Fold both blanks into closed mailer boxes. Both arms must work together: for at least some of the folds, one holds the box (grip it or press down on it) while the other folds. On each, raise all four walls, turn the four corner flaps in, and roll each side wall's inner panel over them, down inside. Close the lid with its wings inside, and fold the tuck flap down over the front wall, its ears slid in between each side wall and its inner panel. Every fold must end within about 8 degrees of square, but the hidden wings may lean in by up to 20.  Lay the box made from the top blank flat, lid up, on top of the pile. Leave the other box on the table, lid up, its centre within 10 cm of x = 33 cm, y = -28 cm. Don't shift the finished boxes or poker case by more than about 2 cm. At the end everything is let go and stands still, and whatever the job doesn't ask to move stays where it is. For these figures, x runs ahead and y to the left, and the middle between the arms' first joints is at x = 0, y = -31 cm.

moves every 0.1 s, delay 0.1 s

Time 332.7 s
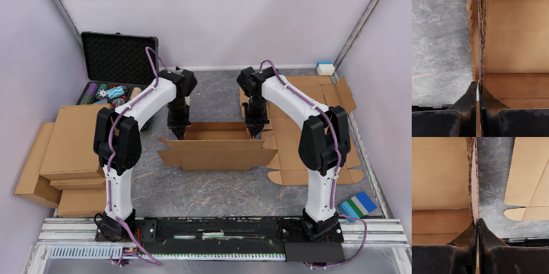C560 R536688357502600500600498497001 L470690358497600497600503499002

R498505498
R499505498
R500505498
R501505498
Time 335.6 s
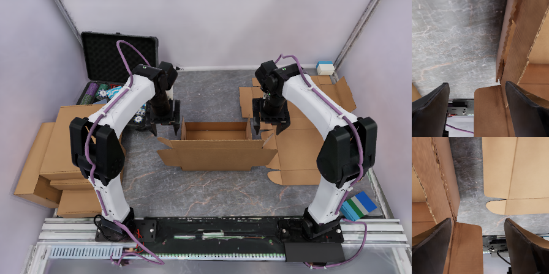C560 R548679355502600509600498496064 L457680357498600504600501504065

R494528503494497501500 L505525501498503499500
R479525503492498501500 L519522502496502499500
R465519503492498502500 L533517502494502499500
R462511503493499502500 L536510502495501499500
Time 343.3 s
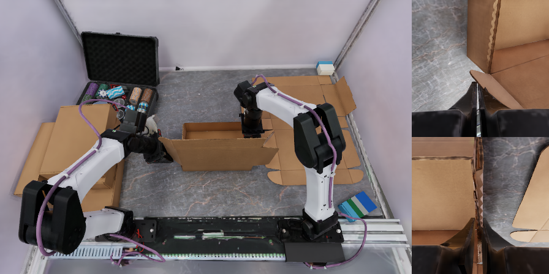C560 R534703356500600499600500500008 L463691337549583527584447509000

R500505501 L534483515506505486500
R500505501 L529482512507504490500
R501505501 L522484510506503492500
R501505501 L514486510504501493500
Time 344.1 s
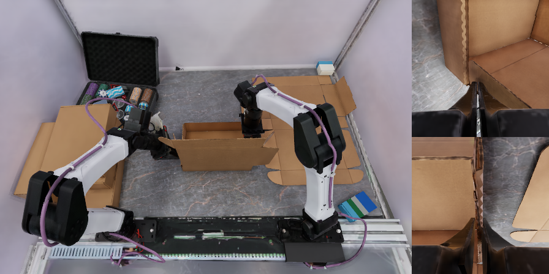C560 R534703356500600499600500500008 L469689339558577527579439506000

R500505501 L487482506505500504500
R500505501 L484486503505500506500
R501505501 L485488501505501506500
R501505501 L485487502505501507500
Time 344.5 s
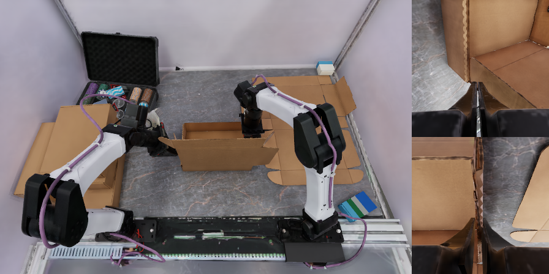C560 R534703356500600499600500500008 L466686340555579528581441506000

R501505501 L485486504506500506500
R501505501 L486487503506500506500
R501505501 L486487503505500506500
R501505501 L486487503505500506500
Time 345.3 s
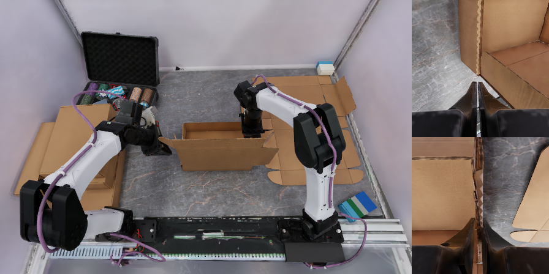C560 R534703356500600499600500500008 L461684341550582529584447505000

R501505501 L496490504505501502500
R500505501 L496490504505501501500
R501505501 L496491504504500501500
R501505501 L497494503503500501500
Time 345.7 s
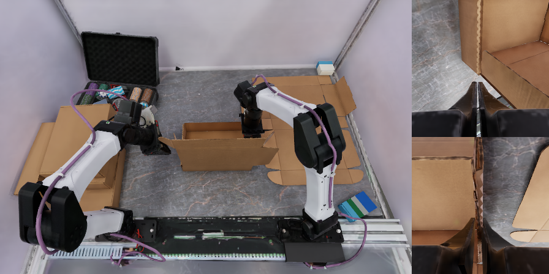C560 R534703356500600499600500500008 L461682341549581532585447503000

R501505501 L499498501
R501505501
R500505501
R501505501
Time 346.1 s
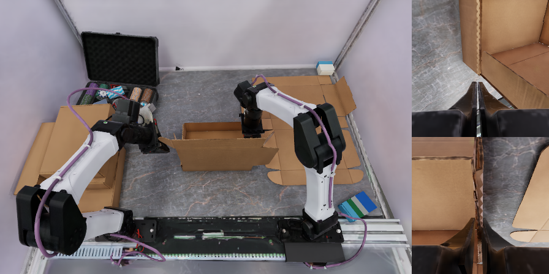C560 R534703356500600499600500500008 L460681342548581533585448502000

R501505501
R501505501 L507506498498502495500
R500505501 L512511497497503490500
R500505501 L518516496496504486500
R501505501 L521522495495505484500
R501505501 L517521495495503486500
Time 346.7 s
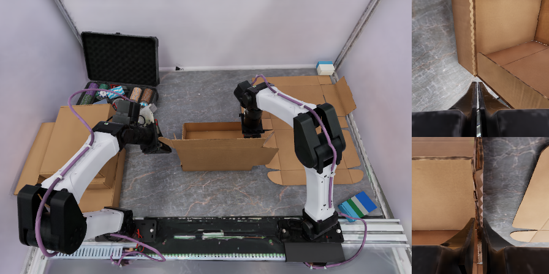C560 R534703356500600499600500500008 L462682341553579531583444500000

R501505501 L518513497496502489500
R501505501 L517506499498500492500
R501505501 L518504499498500494500
R501505501 L515506497497500495500
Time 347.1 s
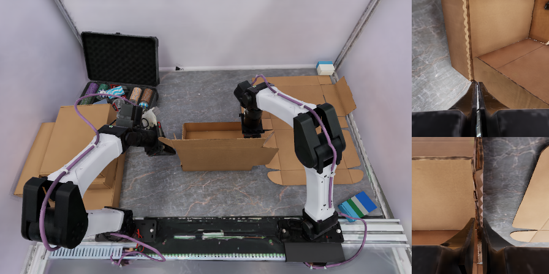C560 R534703356500600499600500500008 L465685342559575530579438500000

R500505501 L515508495496500496500
R500505501 L513509495495500496500
R500505501 L514510495495500497500
R501505501 L515511495495500498500
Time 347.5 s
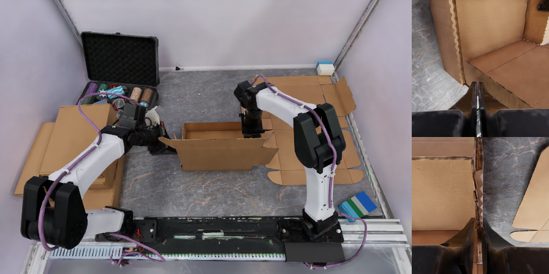C560 R534703356500600499600500500008 L468684342561574530577437499000

R501505501 L512510495496499498500
R501505501 L508510496496499498500
R501505501 L504510497496498498500
R501505501 L503510497496498499500
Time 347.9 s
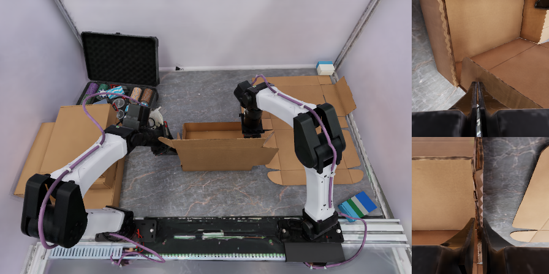C560 R534703356500600499600500500008 L471684341562573529577436498000

R501505501 L503510497496498499500
R501505501 L503510496496499499500
R501505501 L502510496497499499500
R500505501 L502508497
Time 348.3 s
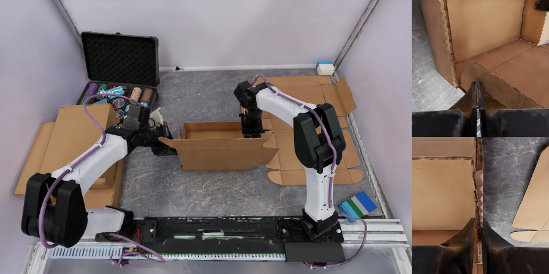C560 R534703356500600499600500500008 L471685341562573529576435500000

R500505501 L502503498
R500505501
R501505501
R501505501
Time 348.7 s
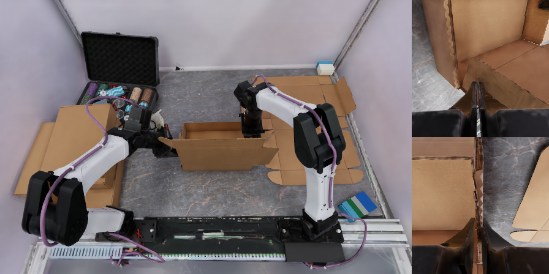C560 R534703356500600499600500500008 L472687341562573528576435502000

R501505501
R501505501
R501505501501501500531 L489494501501500505500
R501505501501501500531 L477489503502499509500
R501493501501501500527 L467484504503498513500
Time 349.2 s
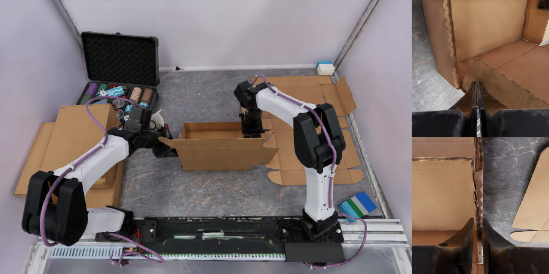C560 R534704356501600499600499500023 L471687340561574527577436502000

R500477500 L459478507506497516500
R500464501 L469481520503500513500
R500454502 L482487530498504508500
R500457501 L492494531496505505500
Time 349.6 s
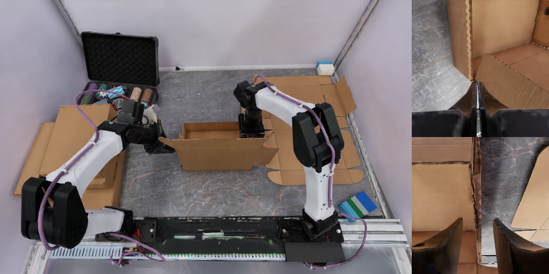C560 R534701357501600498600499500038 L464681346553579530583444502000

R501456498 L496502533492506503500
R503454496 L499501530491507501500
R502456497 L500495529493507499500
R515461492504500505462 L500494530494507498500
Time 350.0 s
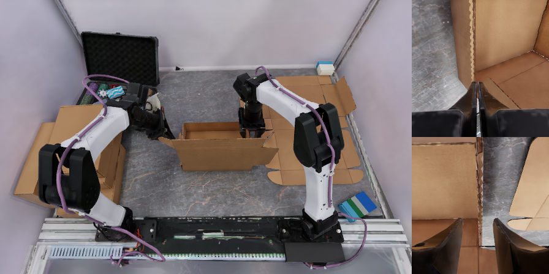C560 R534694358502600498600498500038 L465684358552583522584446503000

R530467484505501508462 L500495525493507498500
R540470479506501511475 L501494527492507498500
R541469482510500515500 L507497526493506495500
R535472487512498517500 L513500521493505493500
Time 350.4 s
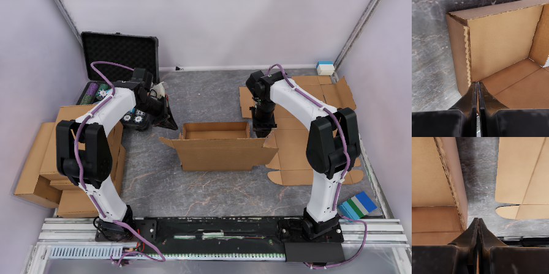C560 R544689353500600498600500496000 L466684367554583516584445502000

R531477487512496517500 L517500517494505491500
R518484478514496515500 L521498520496504490500
R506489469516497513500 L524497523497504489500
R497492463517497512500 L526497522497504489500
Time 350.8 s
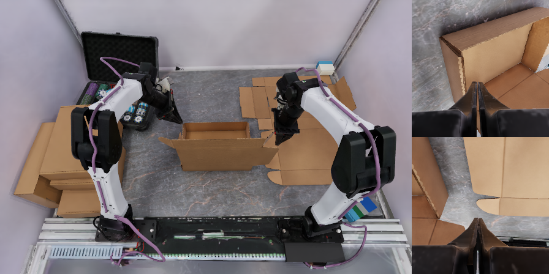C560 R556686346490599506599511493000 L471687375559580511580440502000

R492491465520498512500 L529497522496504488500
R492493468521499512500 L529498522495503488500
R492496468519500511500 L528497521495502488500
R492496467519500511500 L528501512493504486500
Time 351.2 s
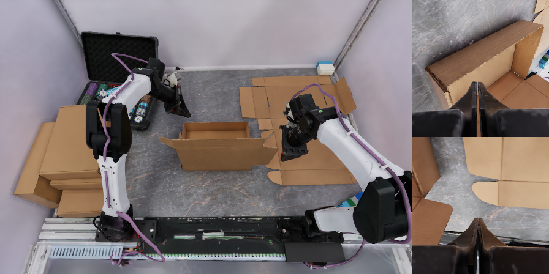C560 R558687330483596521598518495000 L479690385567574508574433500000

R492497467518501512500 L529505504492506485500
R492498466517501511500 L529507499492507484500
R479497481513500510500 L534511498491508482500
R466496497508499508500 L538512500491509479500
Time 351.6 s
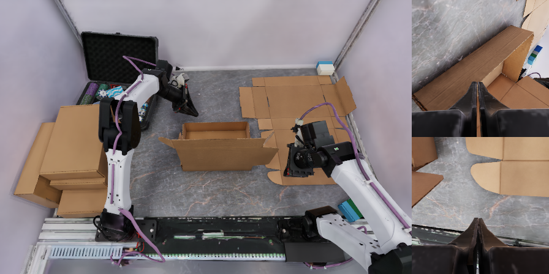C560 R558688319479591535597524496000 L486695387574567500567426502000

R468496506504499506500 L531505502494508482500
R467498512502502504500 L525507496495509485500
R466495515505504504500 L519508489494509487500
R471490524506503508500 L513500486496509490500
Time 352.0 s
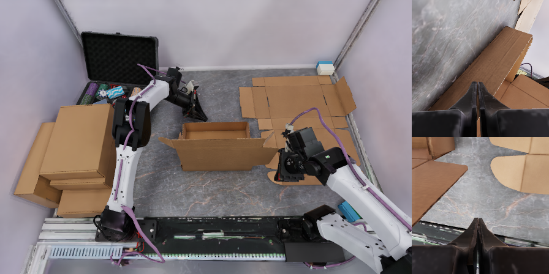C560 R549690317476591533597526499000 L495703386582556489557418504000

R479487532506503512500 L508497482496509492500
R489483541506504516500 L504492479496508494500
R490480543506501518500 L502488480497507495500
R484479537506496521500 L501489484498505496500
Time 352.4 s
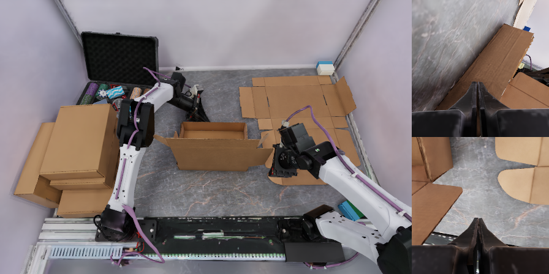C560 R548692325474591533595531491000 L497705383583552483554416503000

R480479533505493523500 L500490487497504496500
R478479529505491524500 L500490489497503497500
R477479528505491525500 L500488492498503497500
R476478525507491523500 L500488492498502497500
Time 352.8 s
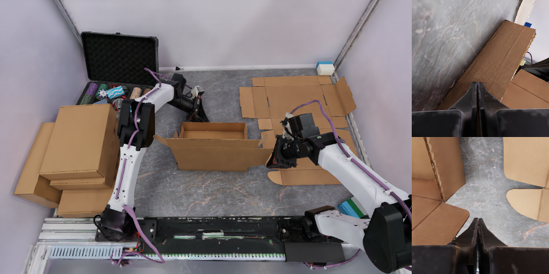C560 R546692331462587530590543489000 L497705381583552482553415502000

R475477521508492521500 L500488492498502497500
R474477519508492519500 L500488494499502497500
R475477518507493518500 L500489495499502497500
R476478517507495514500 L500490497
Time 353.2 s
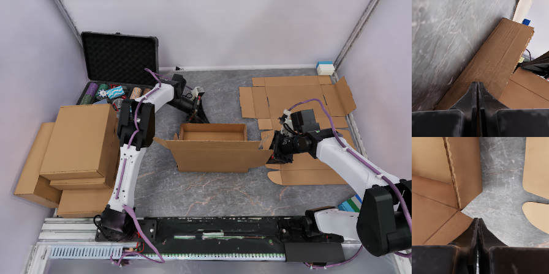C560 R542692334449582527583555491000 L497704380584551479552415503000

R478478514508496511500 L501492500
R478477513508497509500 L501493502
R478478511508497508500 L501494504
R478479510507497507500 L501495504
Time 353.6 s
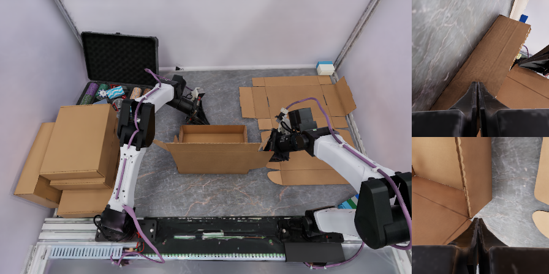C560 R539691336445579527580559492000 L497704378584549477551414504000

R479480510507497507500 L501495504
R482481510507498506500 L500496504
R486482511507498506500 L500497503
R489482510507498505500 L500497503
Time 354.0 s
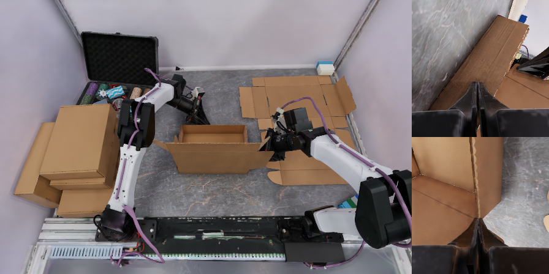C560 R535691336443578526579561493000 L497703379584549478551414503000

R491482510507498505500 L500498502
R491482509507498505500
R491482509507498505500
R491484508506498504500
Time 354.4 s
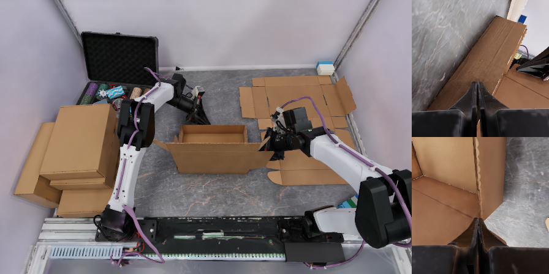C560 R535690338442577528579562494000 L497702379585549478550414503000

R493487505505498504500
R495491501503499503500
R498494499
R499497499
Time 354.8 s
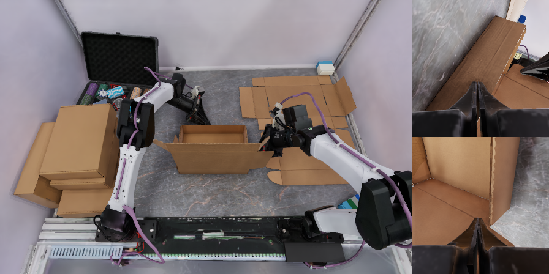C560 R533686339440574531577564498000 L497702379585549478550414503000

hold
R501502498
R501503499
R501503499
R501503499
R501503499
R501503499
R501502499
R501502499
R501502499
R501502499
R501502499
R501502499
R501502499
R501502499
R501502499
R501502499
R516502497 L496501500
R530501496 L493501499
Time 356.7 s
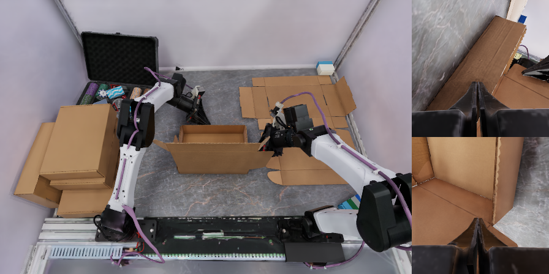C560 R533686339439573531576564498000 L497702379584549478551414502000

R537501494 L492501499
R542499491 L489501499
R540497487500495501500 L487501498
R536496486501494501500 L486501498500500501500
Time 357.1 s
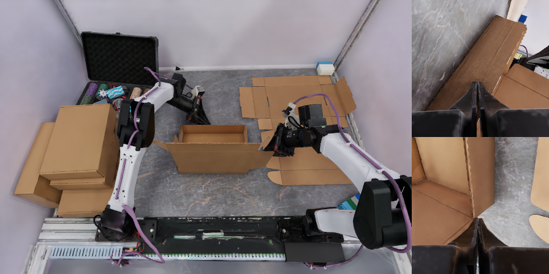C560 R544687340441574532577564493000 L497702379584549478551414502000

R526496475501494501500 L483501498
R513495465502493501500 L481501498
R507495455503494502500 L484501496
R506499448502495502500 L487502494
